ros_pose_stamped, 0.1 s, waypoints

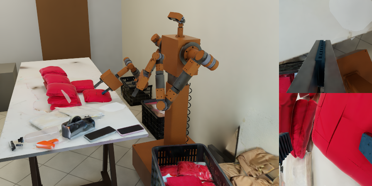R 581 -121 82, 78 -19 -60, -63 -26 -73, 85. L 415 183 130, 44 -16 -88, -34 -94 1, 0. Camera 950 1736 739, -32 -88 -34, -94 35 0
right_pose: {position: {x: 0.5811, y: -0.1205, z: 0.0822}, orientation: {x: -0.685, y: 0.575, z: -0.402, w: 0.198}}
right_gripper: {position: 0.0855}
left_pose: {position: {x: 0.4151, y: 0.1832, z: 0.1296}, orientation: {x: 0.956, y: -0.167, z: 0.238, w: 0.044}}
left_gripper: {position: 0.0000}

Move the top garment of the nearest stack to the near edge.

right_pose: {position: {x: 0.5718, y: -0.1197, z: 0.0810}, orientation: {x: -0.687, y: 0.572, z: -0.403, w: 0.197}}
right_gripper: {position: 0.0861}
left_pose: {position: {x: 0.4152, y: 0.1827, z: 0.1299}, orientation: {x: 0.955, y: -0.169, z: 0.241, w: 0.040}}
